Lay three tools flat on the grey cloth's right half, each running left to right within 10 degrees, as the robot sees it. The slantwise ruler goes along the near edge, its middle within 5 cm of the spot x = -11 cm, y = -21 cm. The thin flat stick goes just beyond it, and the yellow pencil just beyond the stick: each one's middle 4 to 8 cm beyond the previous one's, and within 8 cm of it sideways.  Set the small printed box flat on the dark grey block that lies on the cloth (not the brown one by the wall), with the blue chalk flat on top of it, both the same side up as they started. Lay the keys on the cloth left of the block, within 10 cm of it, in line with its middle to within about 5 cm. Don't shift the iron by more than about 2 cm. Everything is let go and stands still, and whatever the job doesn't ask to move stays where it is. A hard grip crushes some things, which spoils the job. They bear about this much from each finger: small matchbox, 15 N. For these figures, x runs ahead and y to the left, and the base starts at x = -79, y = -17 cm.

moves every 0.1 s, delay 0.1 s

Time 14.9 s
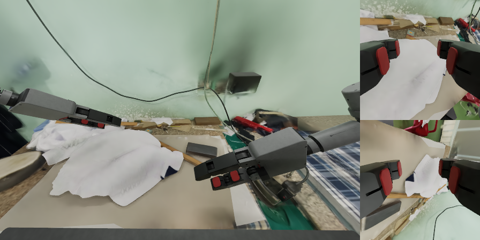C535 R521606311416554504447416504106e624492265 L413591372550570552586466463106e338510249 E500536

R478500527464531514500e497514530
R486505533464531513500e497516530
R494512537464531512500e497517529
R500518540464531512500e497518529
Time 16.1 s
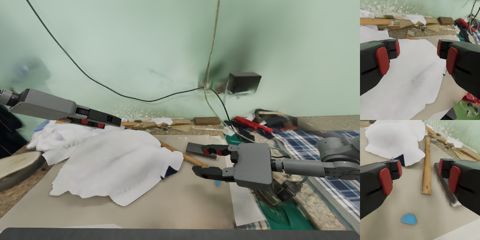C535 R529633349426549546551497586106e622511293 L413591372550570552586466463106e338510249 E500536

R508512505494507502500e500506505
R503504502498502501500e500503502
hold
hold
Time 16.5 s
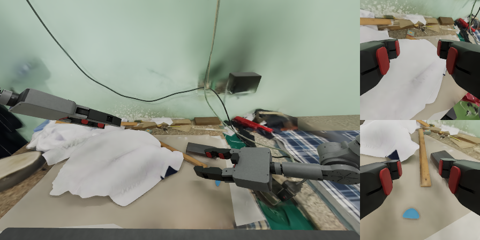C535 R530635349427550547554501584106e621513294 L413591372550570552586466463106e338510249 E500536

hold
hold
R499505504
R498509507
R497509507
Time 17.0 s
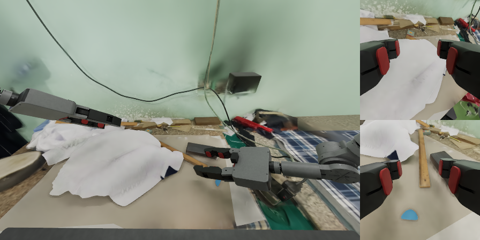C535 R530637351427549547554501584106e621514296 L413591372550570552586466463106e338510249 E500536

R497508507500499499500
R497508507
R498507505
R498507504
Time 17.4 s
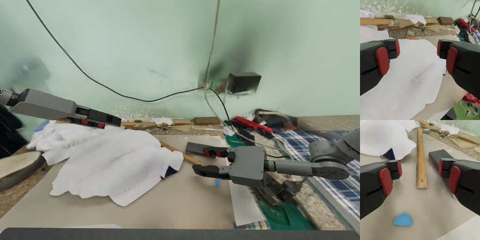C535 R528639354427549547553499585106e620516298 L413591372550570552586466463106e338510249 E500536

R499506505500499500500
R499506504
R500505502
R501506500498501501460
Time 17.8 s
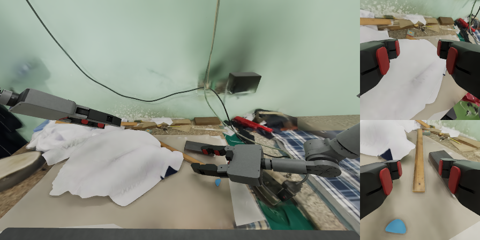C535 R527639357426548547551497586106e620519299 L413591372550570552586466463106e338510249 E500536

R501507499498501501460
R501508498499500500510
R500505500500500500494
R500503500500500500508
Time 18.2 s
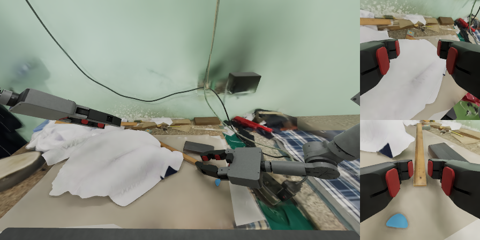C535 R528644355426550545553500585060e620521300 L413591372550570552586466463106e338510249 E500536

R500503500
R500502500
R500503500
R500503500
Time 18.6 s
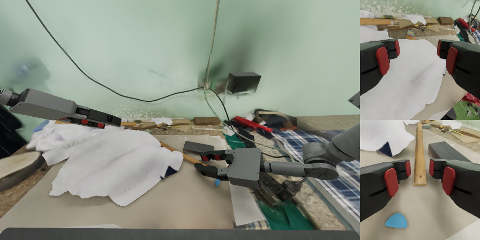C535 R528645355426550545553500585062e620522301 L413591372550570552586466463106e338510249 E500536

R500502500
R500502500
R500503500
R500503500
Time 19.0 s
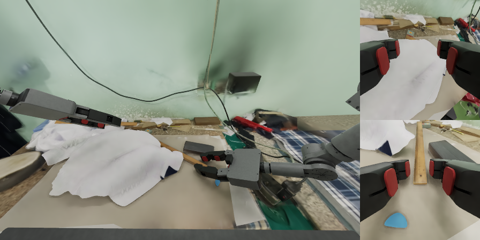C535 R528646355426550545553500585061e620523302 L413591372550570552586466463106e338510249 E500536

R500502500
R500502500
R500503501
R500503500
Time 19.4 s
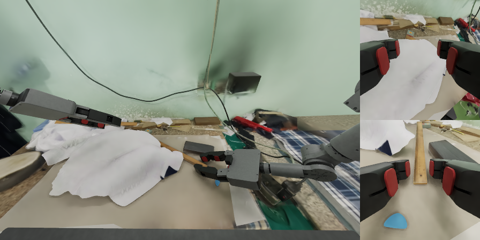C535 R528646355426549545553500585061e620524302 L413591372550570552586466463106e338510249 E500536

R500503500
R500502500
hold
hold
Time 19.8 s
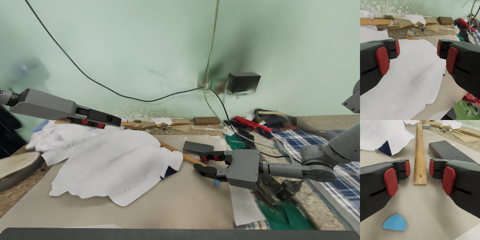C535 R528646355426549546553500585061e620525302 L413591372550570552586466463106e338510249 E500536

hold
R500502500
R500503500
R500503500
R501504500
R501504500
R500504499
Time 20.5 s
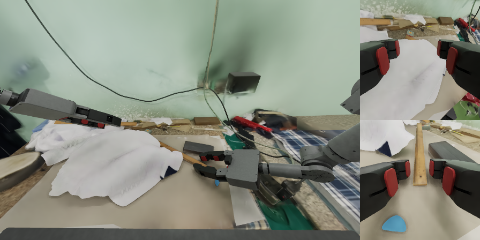C535 R527646356425548546553500585061e620525303 L414591372550570552586466463106e338510249 E500536

R501503499
R501502500
R501503500
R502503500
R501502500
R501502499
R501503499
R501503500
R502502500
R501503499
R501503499
R502503499
R501503499
R501502500
R498499502500500499495
R495497504500500499495
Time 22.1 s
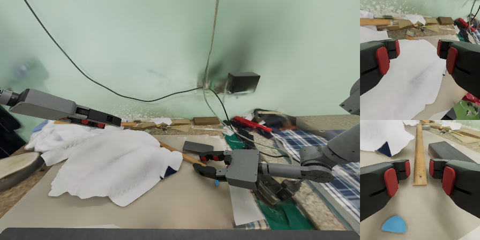C535 R527647356426548546553500585049e620525303 L413591372550570552586466463106e338510249 E500536

R494499504500500499505
R493504503
R493502503
R494500503
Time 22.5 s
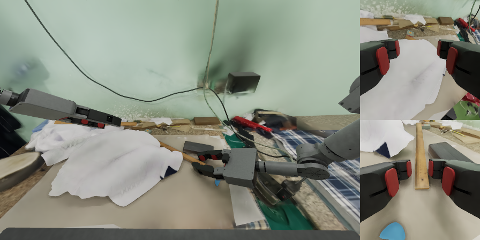C535 R524647357426549546553500585050e618524303 L413591372550570552586466463106e338510249 E500536

R494500503
R496501502
R497501502
R497501502
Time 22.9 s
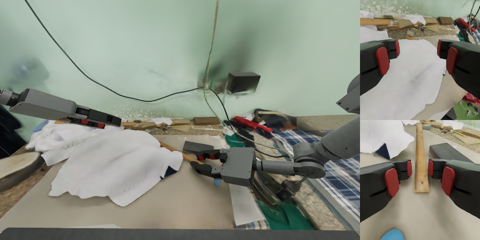C535 R523646358426549546553500585053e616524303 L413591372550570552586466463106e338510249 E500536

R497502502
R497502502
R497502501
R498502501
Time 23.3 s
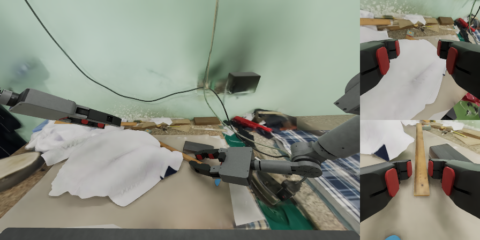C535 R521647359426549546553500585053e616525304 L413591372550570552586466463106e338510249 E500536

R500503500
R501504500
R501503500500500500460
R500502499500500500460
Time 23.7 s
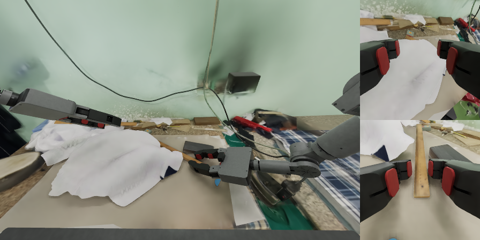C535 R520647360426548546553500585036e615525304 L413591372550570552586466463106e338510249 E500536

R501502499500500499478
hold
hold
hold
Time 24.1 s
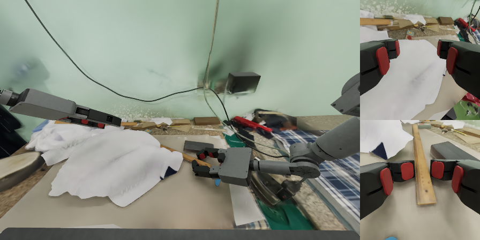C535 R521648359426550546553500585003e615525304 L413591372550570552586466463106e338510249 E500536

R500495501
R501491502
R501494502
R500498501
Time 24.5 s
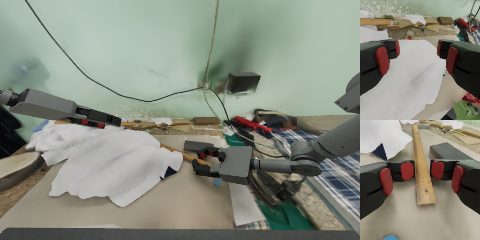C535 R522646360427550546553500585003e615524303 L413591372550570552586466463106e338510249 E500536

hold
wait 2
R501494501501502502498
R501489502501504503498
R502487504501506503498
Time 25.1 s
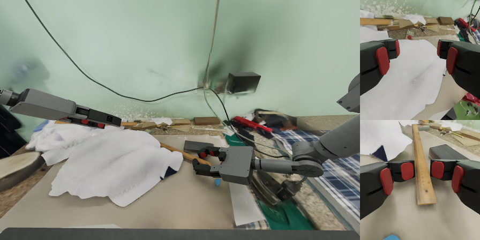C535 R522644360427548549556500583003e616523303 L413591372550570552586466463106e338510249 E500536

R503487504501507502498
R502488504502506502498
R502489504502504502498
R502487503
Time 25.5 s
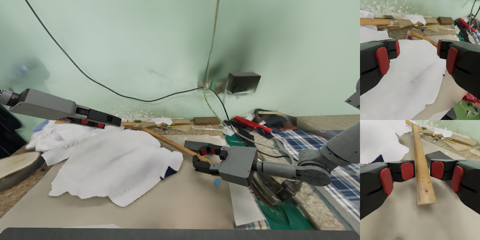C535 R523639361430545555562500579003e618522301 L413591372550570552586466463106e338510249 E500536

R502486503501501501498
R501486503501501502498
R501490502
R501491501501500502498
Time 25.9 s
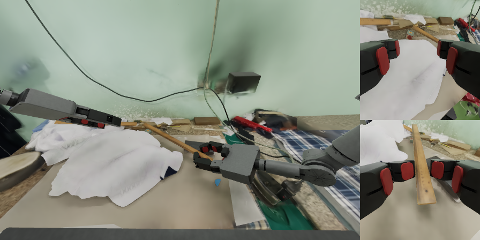C535 R524634363430543557563500578003e619520300 L413591372550570552586466463106e338510249 E500536

R500488501502500502498
R501486501502500502498
R501485501502500502498
R500485501502500502498
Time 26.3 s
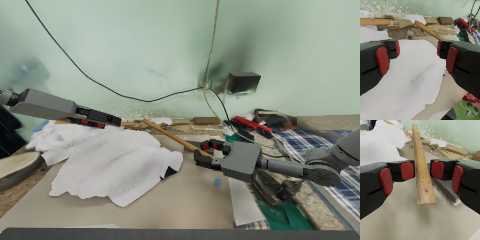C535 R524628363428539558563500578003e621519299 L413591372550570552586466463106e338510249 E500536

R500486501502500502498
R501488501501500502498
R500494500
hold
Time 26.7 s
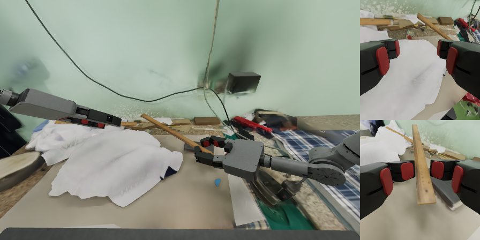C535 R524624363427536558563500578003e623518297 L413591372550570552586466463106e338510249 E500536

hold
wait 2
R501500499501500500498e501502501
R504499496503498500498e502503501
R507496491505494500498e504503501
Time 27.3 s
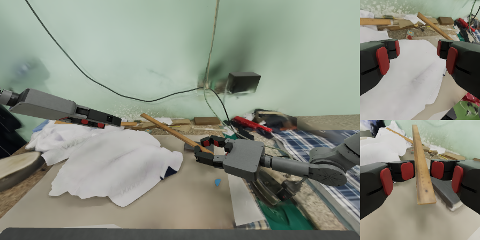C535 R525623362426535557561498579003e623518297 L413591372550570552586466463106e338510249 E500536

R510498481506491499498e505503501
R513499472507489499498e505503501
R514501461506486499498e506504501
R516503448504484498498e507503500
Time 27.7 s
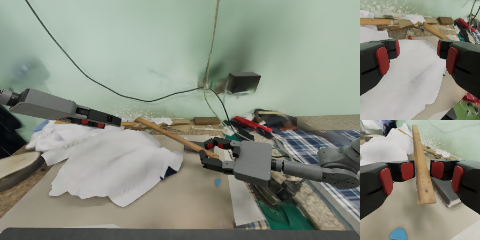C535 R529622351418531549548490587003e625519298 L413591372550570552586466463106e338510249 E500536

R519505438502483499498e506502500
R522506428499481499498e506505502
R525506423496482499498e505503501
R527503422495483500498e505504501
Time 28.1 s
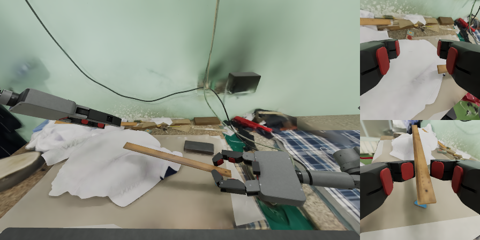C535 R540625319408533523521491597003e628521298 L413591372550570552586466463106e338510249 E500536

R528501427493484500498e505505502
R524499438493487500498e503502501
R520497453494491500498e502502501
R512498472496495500498e501501500
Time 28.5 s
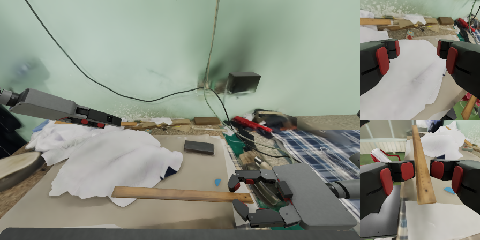C535 R548624297406534505505499600003e629522298 L413591372550570552586466463106e338510249 E500536

R504499489e500500500
R500499497
hold
hold
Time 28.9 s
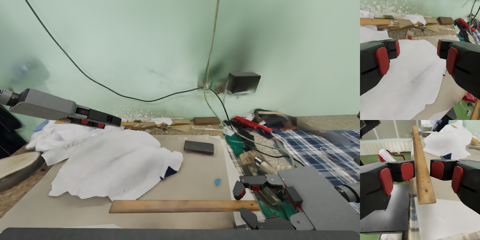C535 R549624294406535503504501600003e628521298 L413591372550570552586466463106e338510249 E500536

hold
R500506501500500497498
R500512501500500494498
R500514501500500492498
R500514502500499492498
R500510502500499495498
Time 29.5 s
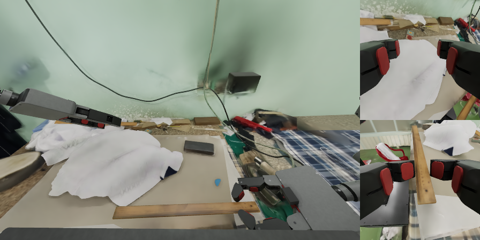C535 R549630295410544502503501600003e623518298 L413591372550570552586466463106e338510249 E500536

R500509501500500495498
R500512501500500493498
R500514501500500493498
R500513501500500494498
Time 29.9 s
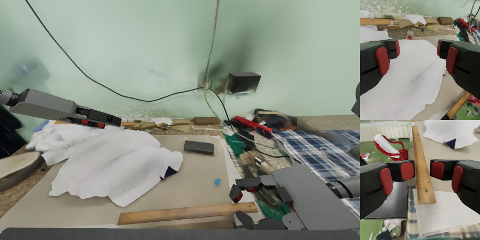C535 R550635295415553502503501600003e617514298 L413591372550570552586466463106e338510249 E500536

R500510501500500495498
R500509501500500497498
R500509500500500498498
R500508501
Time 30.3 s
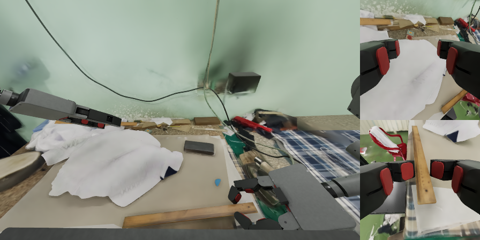C535 R550638296417556502503500600003e614513298 L413591372550570552586466463106e338510249 E500536

R500507500500500499498
R500507500
R500506500500500499498
R500506499
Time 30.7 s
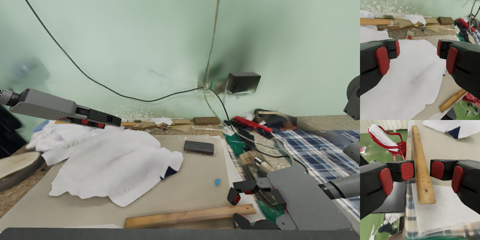C535 R549641295418557502503501600003e613514299 L413591372550570552586466463106e338510249 E500536

R500505500500500499498
R500504500
R500504500
R500504500
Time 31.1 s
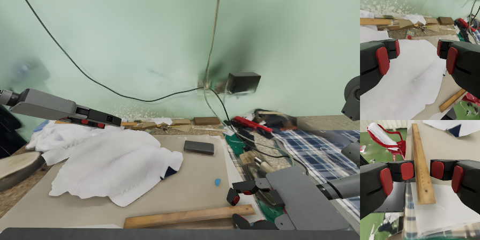C535 R549642295418558502503501600003e613515300 L413591372550570552586466463106e338510249 E500536

R500504499
R500503500
R500503500
R500503500
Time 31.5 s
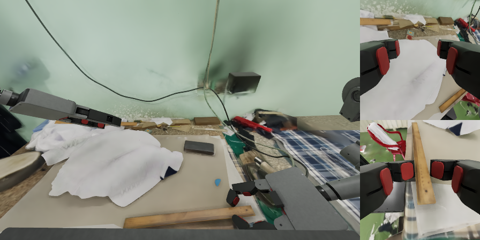C535 R549644295418558502503501600003e614516300 L413591372550570552586466463106e338510249 E500536

R500503500
R500503500
R500503499
R500502499
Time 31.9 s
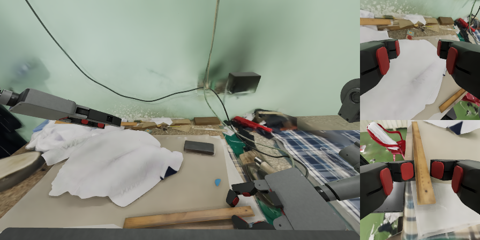C535 R549645295418558502503501600003e614517301 L413591372550570552586466463106e338510249 E500536

R500502500
R500503500
R500503500
R500503500
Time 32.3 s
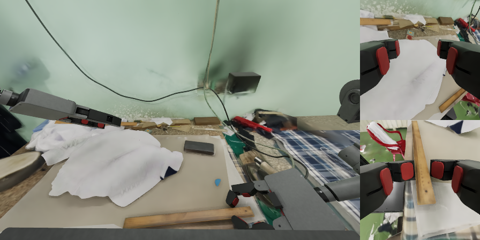C535 R549646295418558502503501600003e614518301 L413591372550570552586466463106e338510249 E500536

R500502500
hold
hold
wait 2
R500499500500500499540
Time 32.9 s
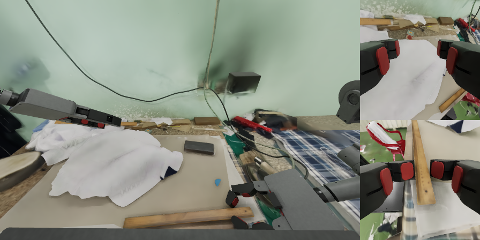C535 R549646295419558502503501600013e614518301 L413591372550570552586466463106e338510249 E500536

R500497500500500499540
R500496500500500500540
R500495500500500500529
R500493500500500500519
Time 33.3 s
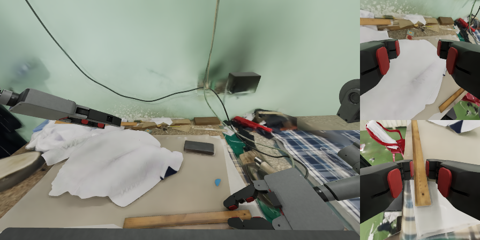C535 R549645296419558502503500600073e613516300 L413591372550570552586466463106e338510249 E500536

R500492500
R500489500500500500531
R500487500500500500534
R500485500500500500511
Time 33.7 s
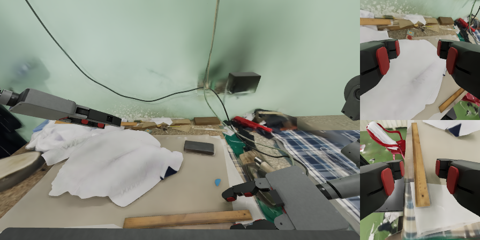C535 R549641296419558502503500600105e612513298 L413591372550570552586466463106e338510249 E500536

R500486499
R500486499
R501486500
R500486500
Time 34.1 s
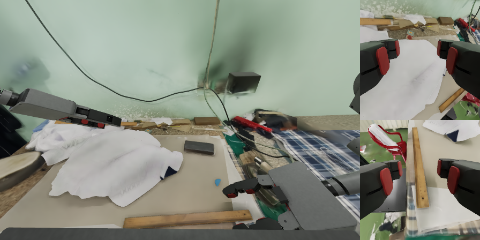C535 R549635296419558502503500600105e610509295 L413591372550570552586466463106e338510249 E500536

R500489500
R500495500
hold
hold
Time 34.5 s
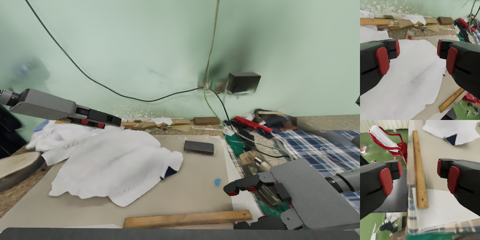C535 R549632296419558502503500600105e608506293 L413591372550570552586466463106e338510249 E500536

hold
R498500507502499500500e500499499
R492500527506496501500e502500499
R484498551510493502500e505502500
R478493566513492502500e506502500
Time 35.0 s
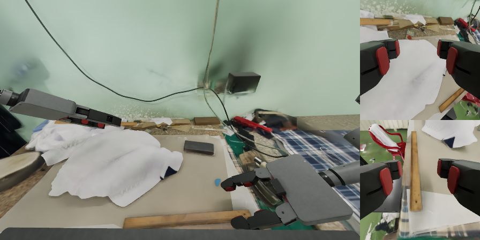C535 R545631310418557502496490599106e609507293 L413591372550570552586466463106e338510249 E500536

R477487563513494502500e504501500
R482488545510497502500e502501500
R493494518504499501500e501500499
R499499503
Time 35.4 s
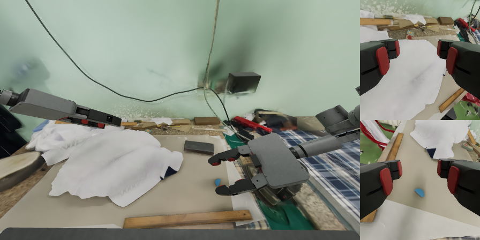C535 R539627326416555505492479597106e610507294 L413591372550570552586466463106e338510249 E500536

hold
hold
hold
R501502504e499501501
R503504516499502499500e498504504
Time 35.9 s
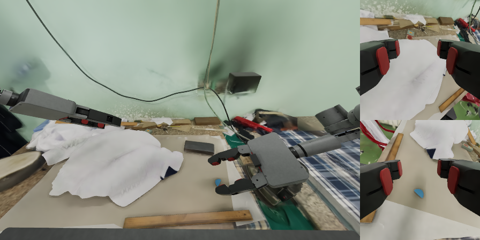C535 R540628327416555505493479598106e610509295 L413591372550570552586466463106e338510249 E500536

R506507531498505498500e496508508
R508509544497507498500e496514512
R509511553496508498500e496520516
R507510558496508499500e495523518
